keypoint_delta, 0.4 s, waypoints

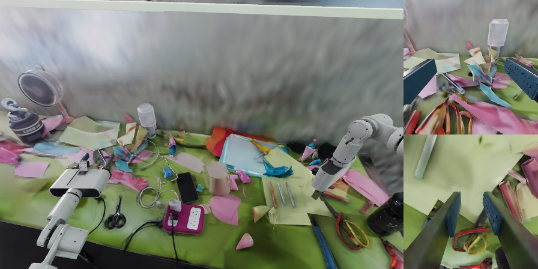R 460 673 412, 0 100 -5, 84 3 55, 29. L -413 584 523, 0 13 99, 100 1 0, 94. Base. Camera 730, 0 66 75, 100 0 0

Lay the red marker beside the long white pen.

R578499504520500495481499519 L500500500500500501500500500 B500500500
